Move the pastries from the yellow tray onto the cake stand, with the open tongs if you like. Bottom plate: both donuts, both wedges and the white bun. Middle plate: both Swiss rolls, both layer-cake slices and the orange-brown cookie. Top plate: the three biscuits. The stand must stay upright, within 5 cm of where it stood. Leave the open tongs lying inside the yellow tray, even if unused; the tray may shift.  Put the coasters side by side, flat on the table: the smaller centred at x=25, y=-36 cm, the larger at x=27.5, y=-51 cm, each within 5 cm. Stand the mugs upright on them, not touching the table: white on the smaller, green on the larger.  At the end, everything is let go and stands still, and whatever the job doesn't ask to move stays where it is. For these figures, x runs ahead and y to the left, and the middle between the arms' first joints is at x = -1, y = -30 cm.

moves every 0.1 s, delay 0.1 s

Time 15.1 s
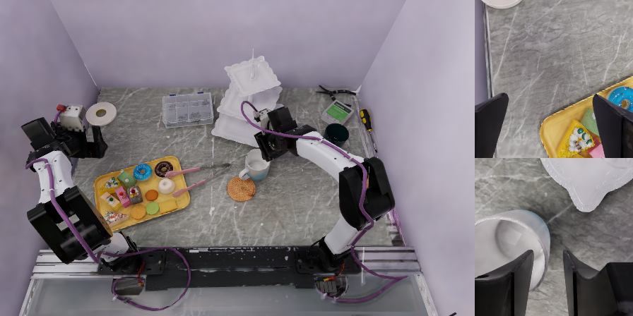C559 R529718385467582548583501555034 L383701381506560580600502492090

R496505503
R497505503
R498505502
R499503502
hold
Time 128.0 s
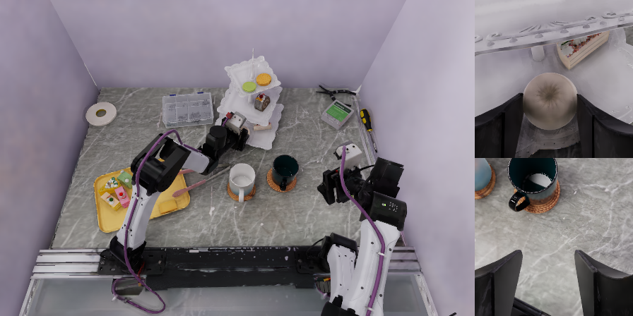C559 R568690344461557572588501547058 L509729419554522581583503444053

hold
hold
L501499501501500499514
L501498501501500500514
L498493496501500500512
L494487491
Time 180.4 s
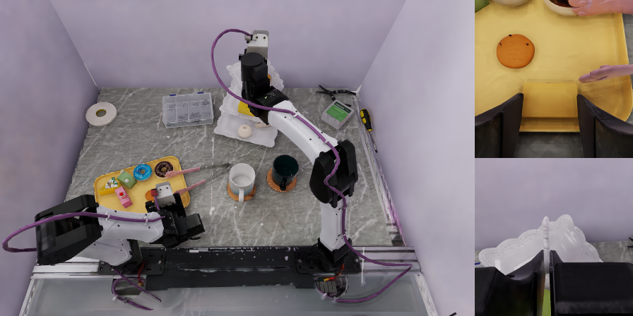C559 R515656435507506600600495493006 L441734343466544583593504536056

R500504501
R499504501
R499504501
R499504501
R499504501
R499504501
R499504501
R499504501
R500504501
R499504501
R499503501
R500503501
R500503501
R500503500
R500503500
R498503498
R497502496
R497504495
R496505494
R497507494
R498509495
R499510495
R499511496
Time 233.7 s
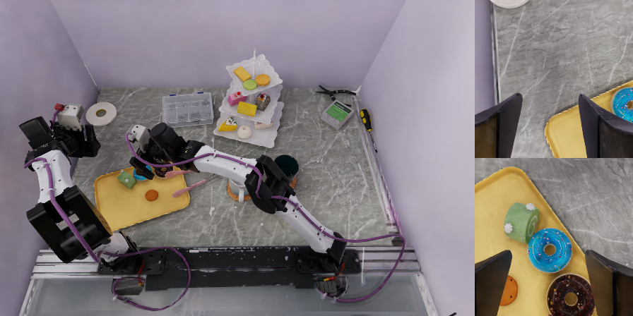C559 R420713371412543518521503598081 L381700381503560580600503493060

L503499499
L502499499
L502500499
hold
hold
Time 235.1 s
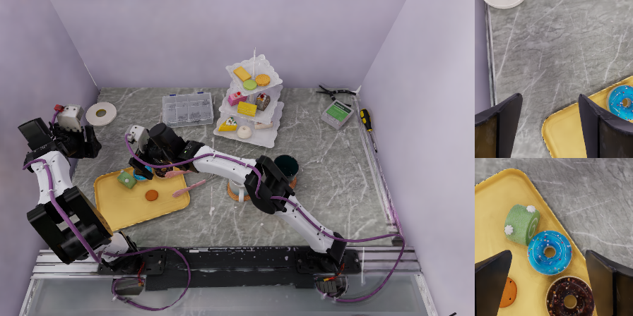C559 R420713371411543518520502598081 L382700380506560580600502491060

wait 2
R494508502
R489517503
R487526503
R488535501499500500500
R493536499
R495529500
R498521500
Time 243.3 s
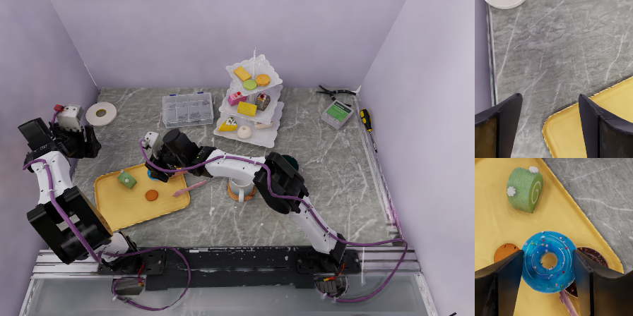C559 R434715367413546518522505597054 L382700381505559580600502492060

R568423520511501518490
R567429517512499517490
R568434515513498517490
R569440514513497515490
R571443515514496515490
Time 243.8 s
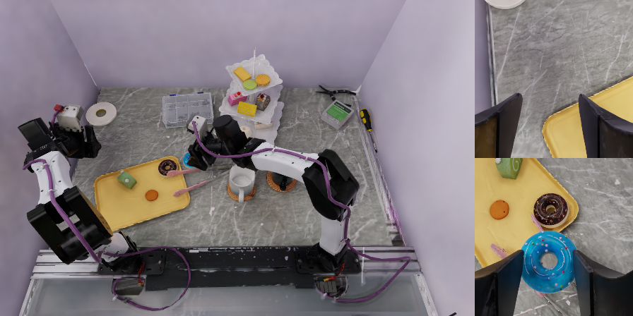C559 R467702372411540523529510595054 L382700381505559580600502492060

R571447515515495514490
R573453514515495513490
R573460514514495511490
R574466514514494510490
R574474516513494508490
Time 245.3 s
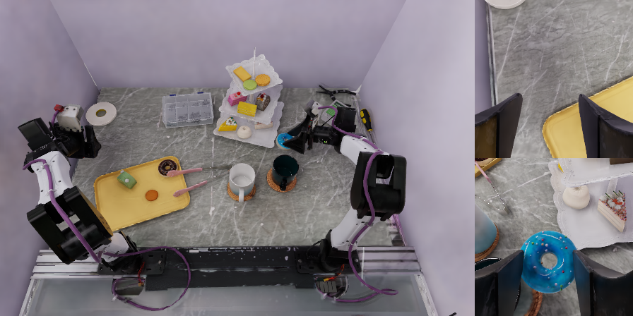C559 R544706394408521534537514592054 L382700381505559580600502492060

R501512541517498501490
R498506535516498501490
R496503531514498501490
R497494525514498500490
R497488522513498500490
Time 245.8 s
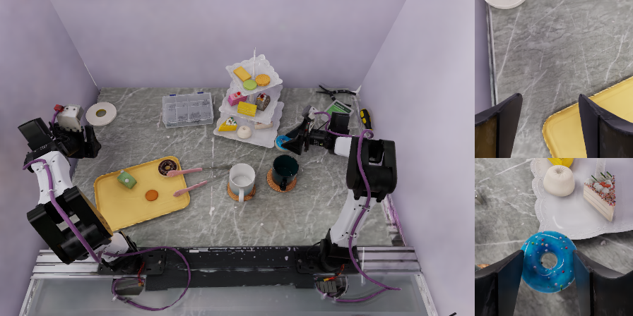C559 R545718401408520535538513592054 L382700381505559580600502492060

R498483519513498500490
R498483518513498500490
R499484517512498500490
R498485517512498500490
R499486514510498500490
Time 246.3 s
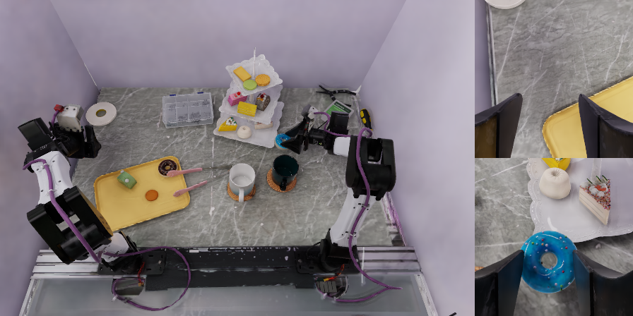C559 R545717403408518536538510592054 L382700381505559580600502492060

R498491509507498500490
R499495504504498500490
hold
hold
hold
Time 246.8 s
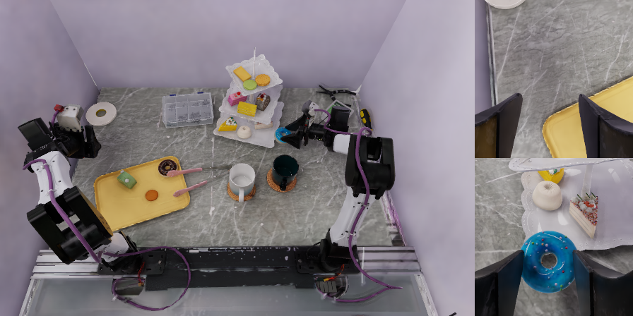C559 R544714407408516535536503593054 L382700381505559580600502492060

hold
hold
R492504503
R484506506
R476505510
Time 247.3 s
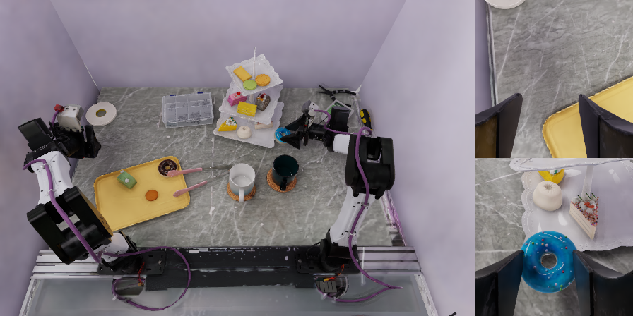C559 R543714407407515534535502594054 L382700381505559580600502492060

R473503514499503500490
R476499518500505500490
R478497521501507500490
R482502520501507500490
R485507518500506500490
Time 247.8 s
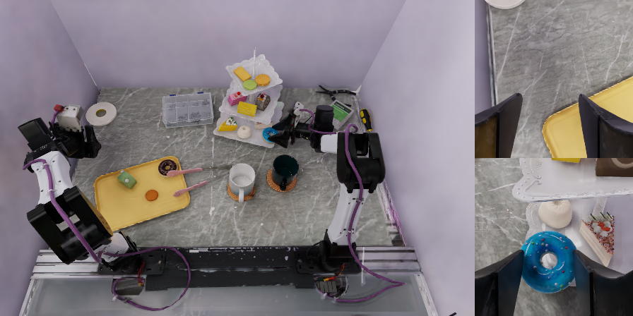C559 R532716409406515531532502595054 L382700381505559580600502492060

R488511516500506499490
R491512514499506499490
R493510512500505499490
R494508511500505500490
R497504510500505500490
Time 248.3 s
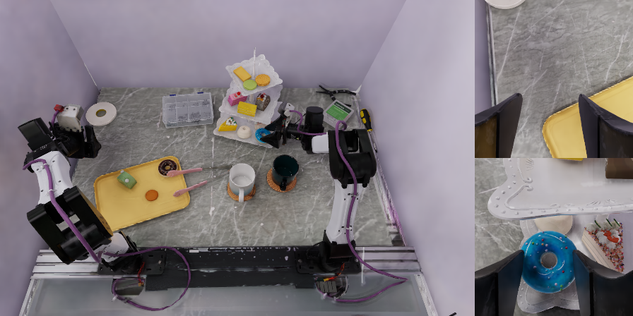C559 R526722411406516531532503595054 L382700381505559580600502492060

R500501509500505500490
R501500508499505500490
R502499507499504500490
R502500507499504500490
R502500506499504500490
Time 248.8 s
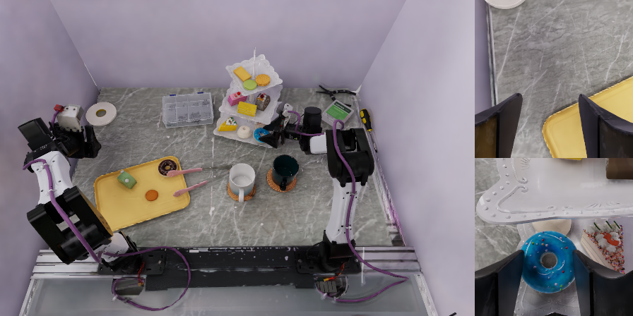C559 R525722412406515532533502595054 L382700381505559580600502492060

R502500505499504500490
R502500504499503500490
R501500502
hold
hold
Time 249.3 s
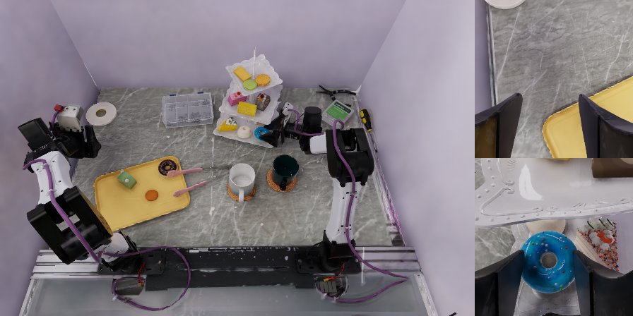C559 R526722414408516535536503593054 L382700381505559580600502492060

hold
hold
R500499499500499500522
R500498499500499500522
R505493497500499500518
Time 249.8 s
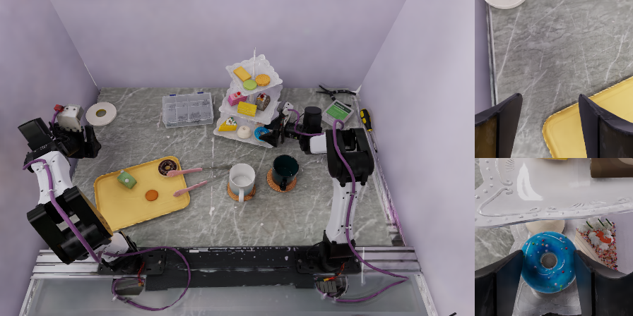C559 R526722414408516535536503593064 L382700381505559580600502492060

R510489495
R516485492
R520481488
R526480485
R529481482502497500500
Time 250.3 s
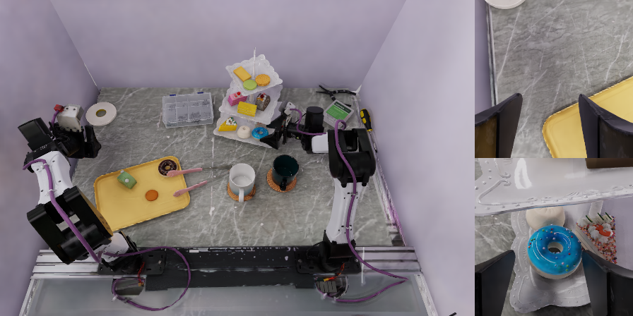C559 R528722413408516536537505593074 L382700381505559580600502492060

R531486477500497500500
R532489475498497499500
R530480474497499499500
R526469475497501499500
R518459474498503498500
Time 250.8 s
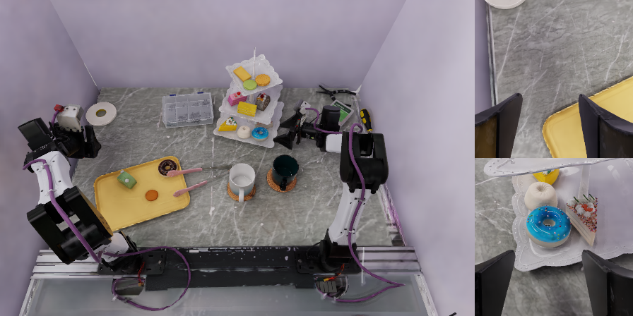C559 R540717410409518538539505592074 L382700381505559580600502492060

R512455473498505498500
R501459468497508497500
R494465466496512496500
R479474461494514497500
R467478459494515497500
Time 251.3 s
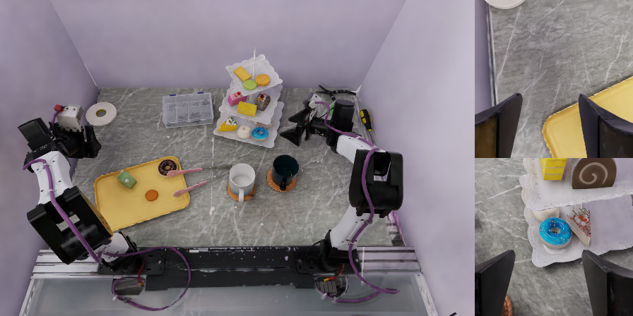C559 R543699403413520546547500588074 L382700381505559580600502492060

R459486460494516497500
R460490466495517497500
R460495470496519498500
R458499472497521498500
R452502471498521498500
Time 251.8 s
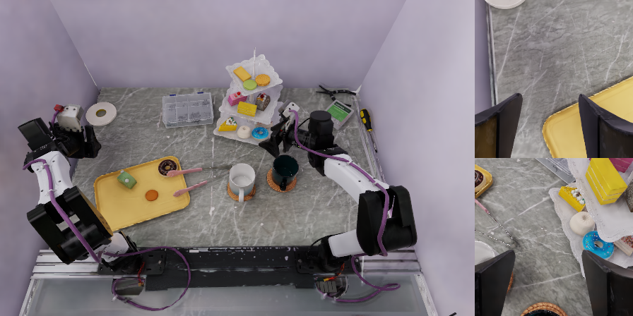C559 R522693386419526553555502583074 L382700381505559580600502492060

R449502471499521498500
R450502475500520499500
R453503477500520500500
R456505482500520500500
R455507486500519500500
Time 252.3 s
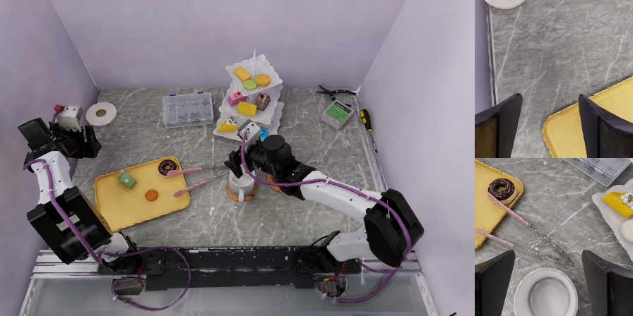C559 R496695369426531560563501578074 L382700381505559580600502492060

R454503489501518501500
R453499490502518503500
R449499489502517503500
R446502488502517503500
R441506487501516502500
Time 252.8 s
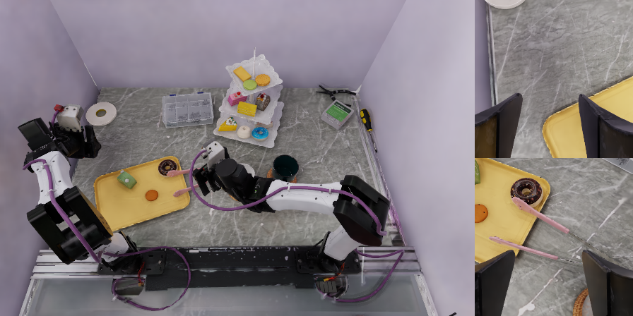C559 R473702358434535567571500570074 L382700381505559580600502492060

R440511486501516501500
R444514487501515500500
R449517489500514499500
R458519493500513498500
R463518497500511498500
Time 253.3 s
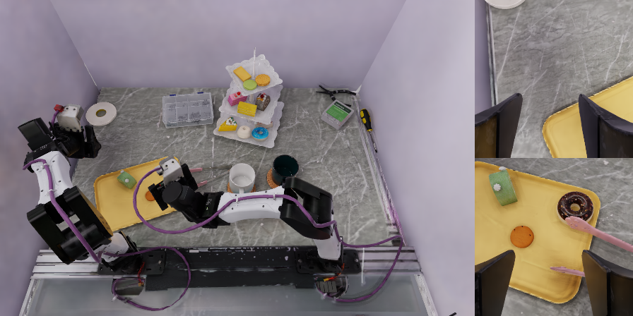C559 R445708349440533573577501563074 L382700381505559580600502492060

R471517501501510498500
R476517503501508498500
R482515505501507498500
R486512506501506498500
R495507506501505498500
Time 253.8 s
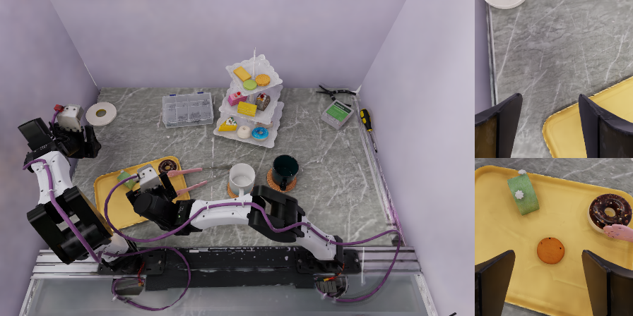C559 R430715347444533576581501559074 L382700381505559580600502492060

R501502505501504498500
R506500504501504498500
R505498504502504498500
R505498504502504499500
R505498504502503499500
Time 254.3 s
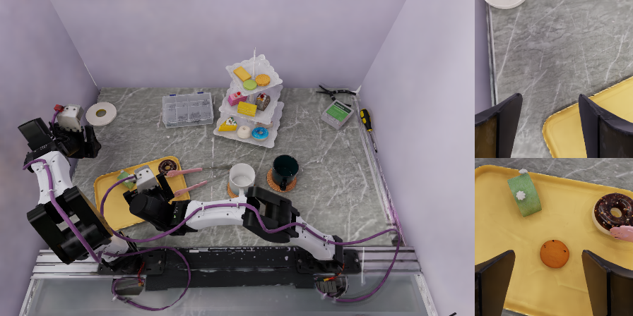C559 R429717348446534577582501557074 L382700381505559580600502492060

R504499503501503498500
R503500502
R502500501
hold
R501503499
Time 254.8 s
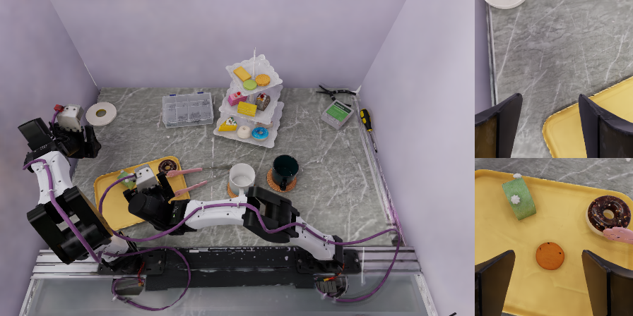C559 R430716349449533579584499555074 L382700381505559580600502492060

R500502499
R500502499
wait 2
R496511505500501500493
R493521510500503501493
R490529512500504501489
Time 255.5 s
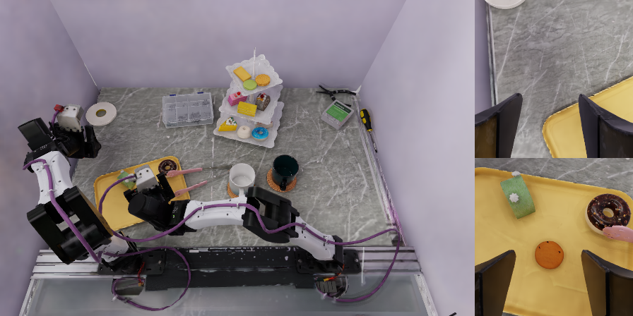C559 R430717349449534579584499555070 L382700381505559580600502492060

R491531512500505502494
R493522509501504504500
R494513508501503506500
R495506507501502506500
R496505506501502506500
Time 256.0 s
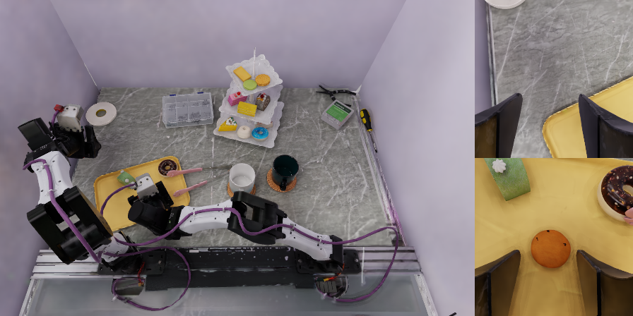C559 R428732350452536580585496553062 L382700381505559580600502492060

R498503506501501504500
R499502506501501503500
R501501505
R501501505
R501501505
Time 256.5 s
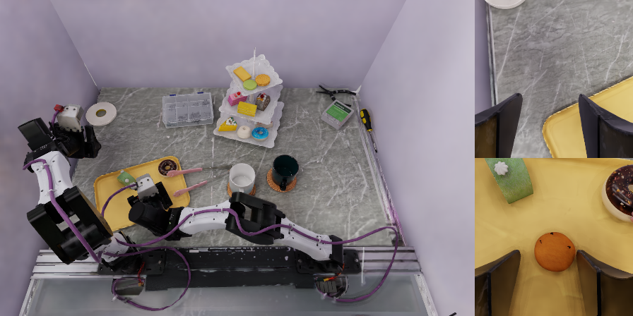C559 R427733350452534580585499552062 L382700381505559580600502492060

R501501505
R502501505
R502501504
R503501504
R503502503
R502502502
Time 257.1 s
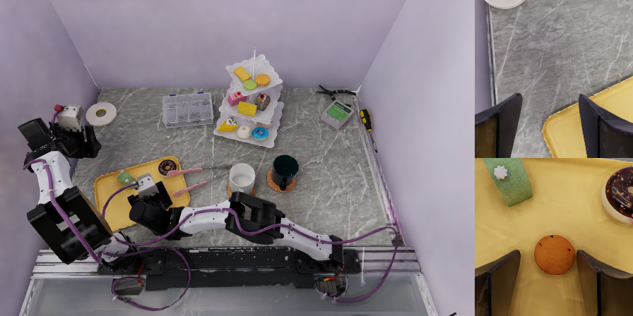C559 R427733351451533581586500552062 L382700381505559580600502492060

hold
hold
hold
R501502499500500499493
R501503499500500500493
R501503499500500500486
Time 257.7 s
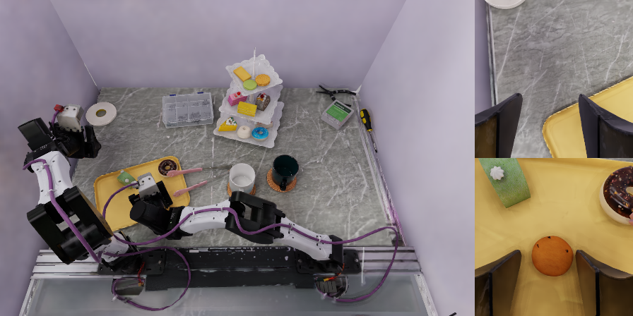C559 R427733351452533581586500551059 L382700381505559580600502492060

R501503499500500499486
R501503499500500499486
R501503499500500499486
R501503499500500499486
R501503499500500499486
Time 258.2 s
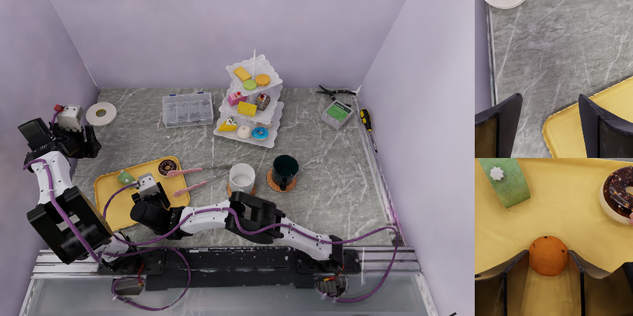C559 R427733351451533581586500551043 L382700381505559580600502492060

R501503499500500499493
R501503499500500499493
R501503499500500499493
R501502499
R501502499
R501503499
R501502499
R501502499
R500502499
R500502499
R501502500
R501502500
R501502500
R501502500
R501502500
R501502500
R500502499
R501502500
R501502500
R501493500500500500490
R500484500500500502490
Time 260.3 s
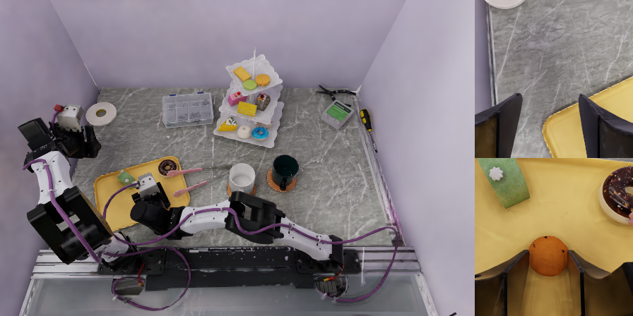C559 R427733351452533581586500551043 L382700381505559580600502492060

R501469500501500504490
R501455500501500506490
R508442502501499506490
R513429504501498507490
R526419511501497509490
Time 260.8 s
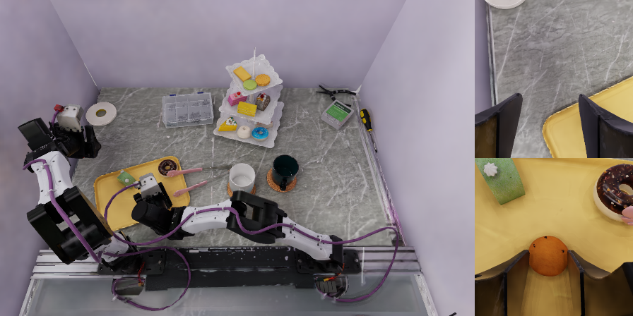C559 R430732351453534581586498551043 L382700381505559580600502492060

R534410518502496512490
R547410526502496513490
R553414530502496514490
R557423530502496514490
R557431528502495513490
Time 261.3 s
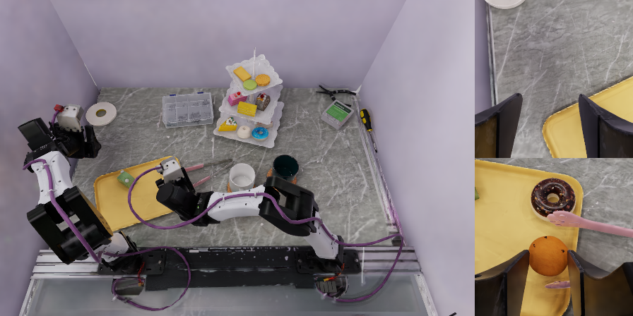C559 R452718358454538581586495551043 L382700381505559580600502492060

R556437526503494513490
R554441525503493512490
R551444524504493512490
R548446524504493512490
R543449522505492512490
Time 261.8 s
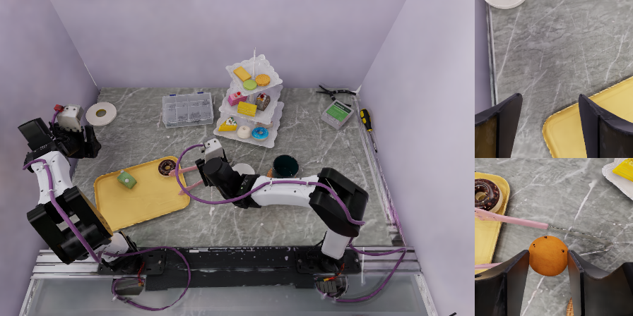C559 R481709369455540580586496551043 L382700381505559580600502492060

R541453520505492512490
R540456519505491511490
R540458519505491510490
R543458522505491509490
R547459523506490508490
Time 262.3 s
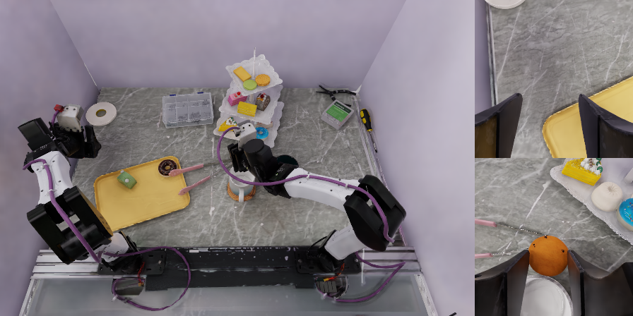C559 R504704379453540579586500551043 L382700381505559580600502492060

R546461523506490507490
R544463522507490506490
R535465520507490505490
R529465519507491505490
R521463520508491505490
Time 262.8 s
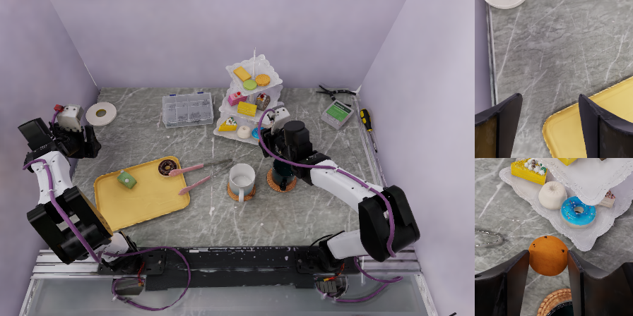C559 R527702390454542578587502550043 L382700381505559580600502492060

R515459523510492505490
R507456526511493505490
R502458527511494505490
R497462520510494504490
R494463514510495504490
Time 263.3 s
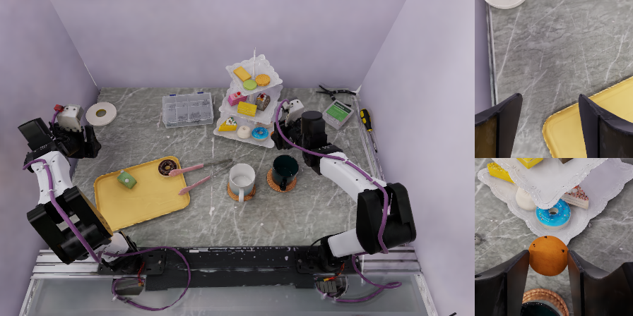C559 R536701397453543577586503551043 L382700381505559580600502492060

R492463509510495504490
R492462509511495505490
R492461509511496505490
R492461509511496505490
R493464509510497505490
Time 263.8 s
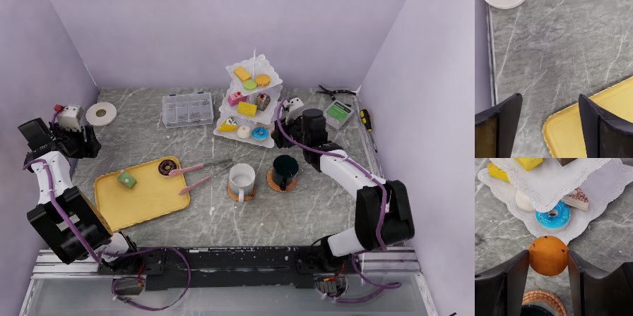C559 R536700398451542576585503553043 L382700381505559580600502492060

R496471506509498504490
R498480503507499503490
R499487501505499502490
R500492500
hold
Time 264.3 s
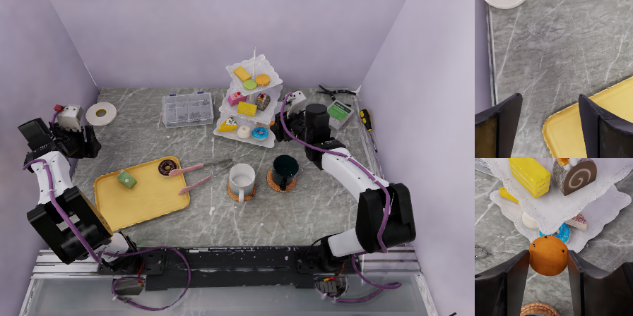C559 R534692400447534578583502555043 L382700381505559580600502492060

R501503500
R501504499
R501504499
R501504499
R501504499
R501504499
R501504499
R501504499
R501504499
R501504499
R500504499
R500504499
R500504499
R496504506
R491503513
R487503521
R483499528
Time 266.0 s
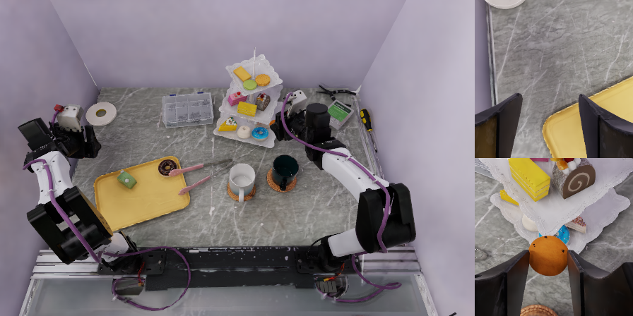C559 R534692401447534578583502555043 L382700381505559580600502492060

R481494530
R479491529
R480494526
R482499525
R484503522
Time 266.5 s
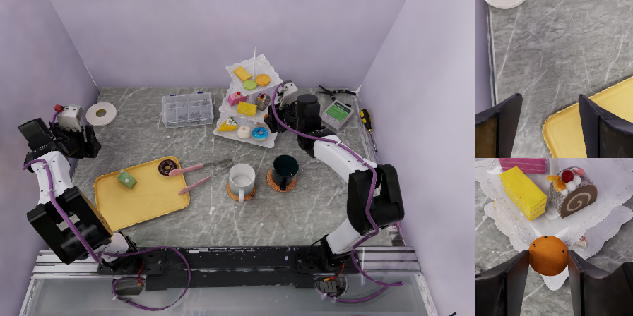C559 R530694410448535577583501556043 L382700381505559580600502492060

R485503520502501501490
R485501518502501502490
R485498517503501502490
R488498513502501502490
R491495510502501502490
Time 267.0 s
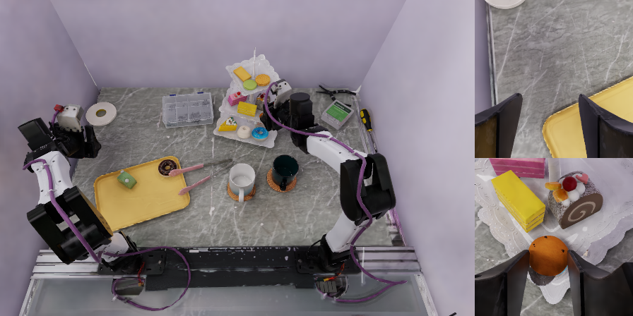C559 R527698414448536577583501555043 L382700381505559580600502492060

R493494508
R493494508
R493494508
R493494508
R493495506
R495496503
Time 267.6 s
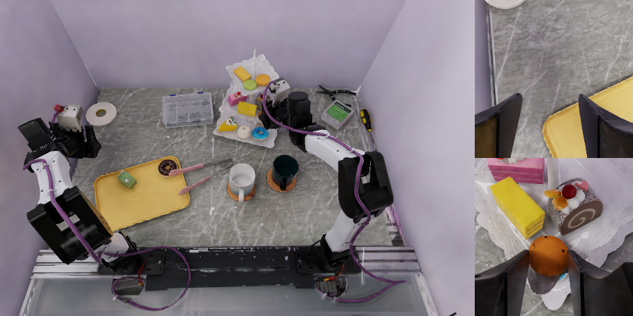C559 R525697416448535578584501555043 L382700381505559580600502492060

R497497501
R499498501
hold
hold
hold
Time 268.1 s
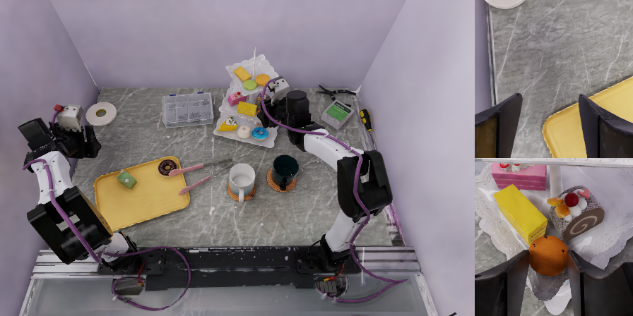C559 R524696417448534579584501555043 L382700381505559580600502492060

hold
R500500500500500500514
R500499500500500500513
R504496494500500500511
R508492488
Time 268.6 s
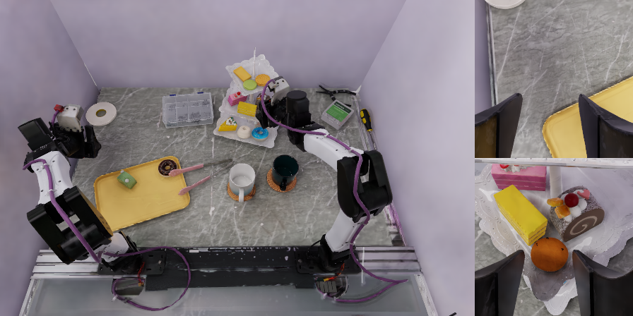C559 R524696417448534579584501555054 L382700381505559580600502492060

R512491481
R515489474
R517492468
R519497467
R518503466497500499500
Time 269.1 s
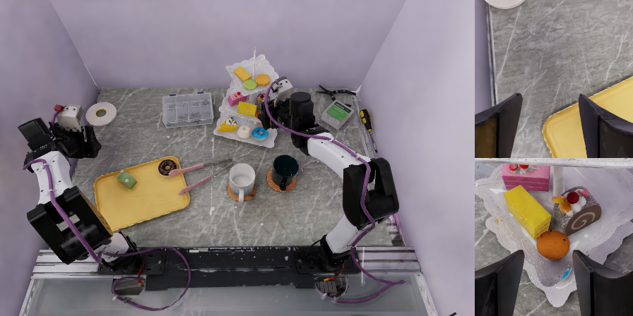C559 R526691412448531580584501554054 L382700381505559580600502492060

R515509464496500499500
R506510461496499499500
R498510460497499499500
R488509461
R481509462
